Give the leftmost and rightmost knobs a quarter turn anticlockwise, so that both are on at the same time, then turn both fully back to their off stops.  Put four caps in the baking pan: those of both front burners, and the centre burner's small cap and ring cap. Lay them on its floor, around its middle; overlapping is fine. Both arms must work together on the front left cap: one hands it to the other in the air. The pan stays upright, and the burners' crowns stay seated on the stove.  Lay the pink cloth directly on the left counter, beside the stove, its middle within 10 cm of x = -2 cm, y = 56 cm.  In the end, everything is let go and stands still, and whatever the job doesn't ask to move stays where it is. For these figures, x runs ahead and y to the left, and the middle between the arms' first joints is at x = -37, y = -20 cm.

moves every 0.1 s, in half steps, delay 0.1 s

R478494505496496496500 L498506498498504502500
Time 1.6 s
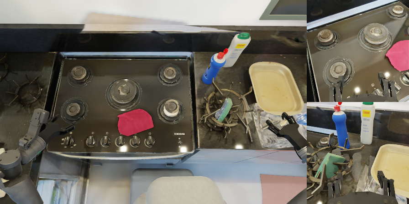C568 R624704313462526589592500539072e605723201 L409710313532558575593498462073e410711200

R453488509492490494500 L494512496496508506500
R415478517487482487500e553466489 L489520491492512508500
R390474523483476483500e576452497 L487524489489514509500e465444478
R371480516479470479500 L483530487489518511500e459432475
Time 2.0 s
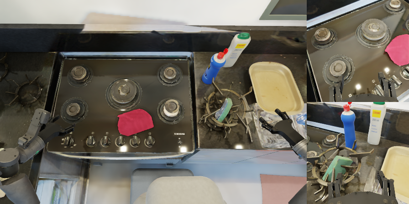C568 R610700317455536582587498549072e612719202 L408713312535562570589501455073e406706199

R367484512479470479500 L479536485485520515500
R364486504481470481500 L481538483485520513500
R362490498483470481500e575436559 L481534485487520513500
R362494492483470479500e572430574 L481536485485520513500e468434498
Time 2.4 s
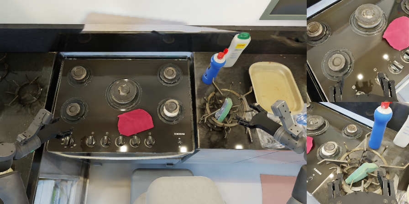C568 R583698318446553565575496566072e626707211 L404719309538571559581505442073e399695197

R366502488481472477500 L481534485485520513500e466426502
R364500488481472479500 L479538483485520515500
R371508486481472477500 L481536483485522513500
R373522484479470475500e528352638 L483534485487522513500
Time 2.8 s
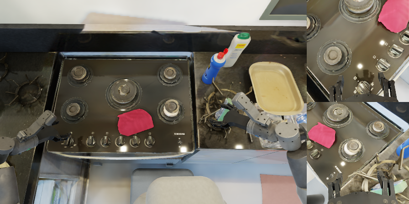C568 R556699315442567546561498579072e638690228 L401726306539580546571506429073e394684199

R367532482478468471500e494358660 L481534485487520513500e481446519
R357552477478468467500e467366672 L483534485485520513500e481442519
R347574471480466461500e440374689 L479536483485522515500
R346604463483464455500e414394693 L481536483485522513500
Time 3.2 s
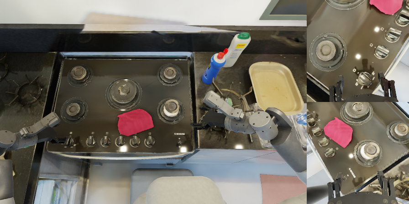C568 R536702312440574531548503587072e636677249 L397732303537587533558506419073e391676203

R352626457487464451500e391416686 L481534485487520513500
R369640454491466451500e378442665 L483534485487520513500
R391634455494470460500e374474629 L483534485487520513500e490468529
R412610461494476474500 L485530487487518511500e492470528
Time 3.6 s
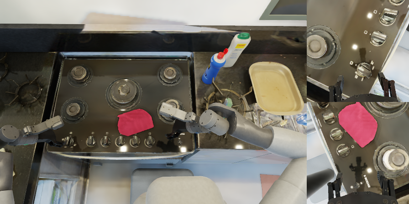C568 R511726304457589514530499595072e619669274 L394738300532593520545504411073e389672208

R422596467493480482500 L485526487487516509500
R438580472495484486500 L489520489492514508500
R451564475495488488500e428488536 L491516491494510508500
R477534489496494494500e459478520 L494510496496506504500
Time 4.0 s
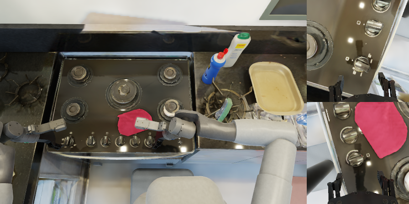C568 R498742298465593506519501598072e602671286 L391742298528595512536501407073e388668212

R496508500 L498504498
R502500504
hold
hold
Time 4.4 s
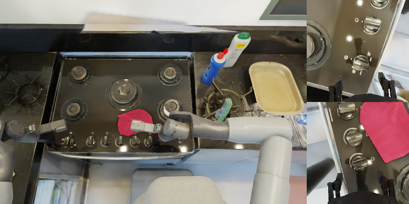C568 R497743298466594506518500598072e598669287 L391743298528596510535500406073e388667213

R496514504500500498486 L508514500500506500486
R490526505500500498486 L514526501500512500486
R484540501500500500490 L518540499498516500490
R486546497e477486509 L518546499498518500500
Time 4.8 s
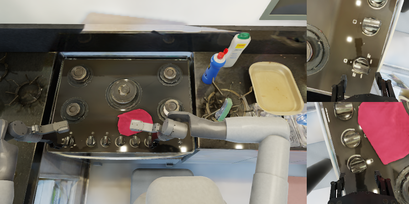C568 R496747300466594507518499598059e596669288 L393747299528595509528500404059e388667215

R492546496e477474511 L510544497498514500500
R500536502 L504538496500510500500
R500532502 L500534498500508500500
R498530496 L500532498498506500500
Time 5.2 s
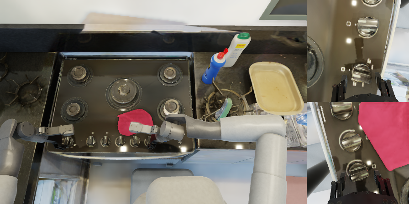C568 R495754300466594507518499598059e593668289 L395755298529595507520501402059e388666218

R500520494498500500469e490490503 L500520498498502502470
R500510494498500500469e492484504 L500508498500500502470
R500500502500498498479 L500502498500500500479
R500500500500498500485 L500502500500500500485
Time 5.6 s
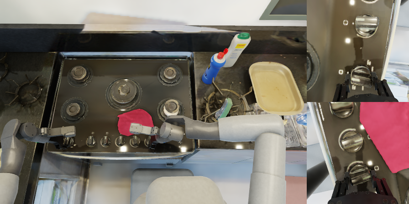C568 R495757299466594506518500598043e592667290 L395757298529596505519500402044e388665220

R500500500500500500485 L500502500500500500485
R500500502500500500485 L500502500500500500485
R500500500500486500490 L500502502500486500490
R500500500500472500490 L500502502500472500490
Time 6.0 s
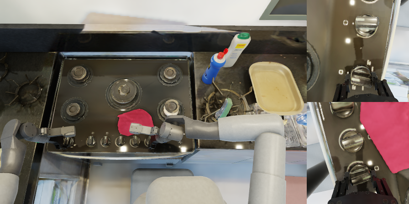C568 R494757299466594504514500599043e591665290 L395757298529596506522499403044e388666218

R500500500500460500490 L500500502502460500490
R500500500500450500490 L500500502502452500490e504524462
R500500500502448498490 L500500502500448500490e504526462
R500500500502448498490 L500500502500448500490
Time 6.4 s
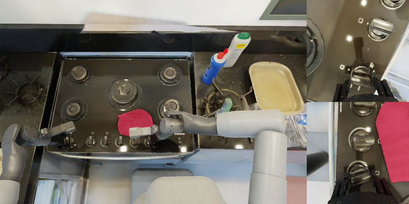C568 R494757299466594493481500598043e587658291 L395757299525596515553500415044e388668213

R500500502502448500490 L500500500500448500490
R500500502500448500490 L500500500502448500490
R500500502500448500490e470500504 L500500500502448500490
R500500502500448498490e472512504 L500500500500448500490
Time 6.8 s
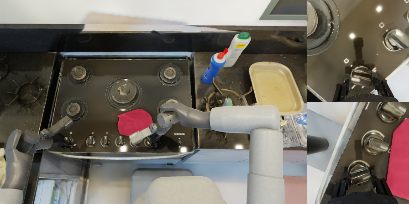C568 R495757298471594481445500583043e580653292 L395757299518595524581500442044e390673207

R500500502500448500490 L500500498500448500490
R500500504500448500490 L500500498500448500490
R500500504500450500490 L500500498500448500490
R500500504502450500490e470524502 L500500498498448500490
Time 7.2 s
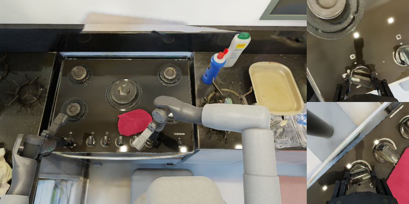C568 R495757298481594471417500556043e573655292 L394757299507595530597500476044e392679204

R500500504502448500490e470530502 L502500498498448500490e504512500
R498500504500450500490 L500502498498448500490
R498500504500458500490 L500502498498452500490
R498500504500466500490 L502502498500454500490
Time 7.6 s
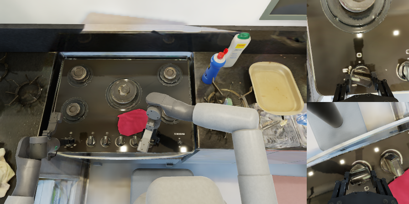C568 R495757297492594466403500524043e567658292 L394757299498595530600500508044e393683203

R498500506502482500490 L502500498500472500490e494484504
R498500506 L502500498500490500490e490470503
R498500504 L502502498
R498500506 L504502498
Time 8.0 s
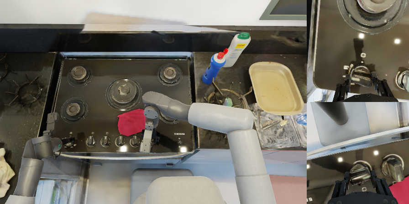C568 R495757297495594466401500516043e564659292 L394757299494595529598500521044e392682203

R498500506
R498500506
R498500504
R498500506
R496500506500516500490 L502500498498516500490
R496500506500530500490 L504500498498532500490
R496500506502544502490 L504500498500542498490
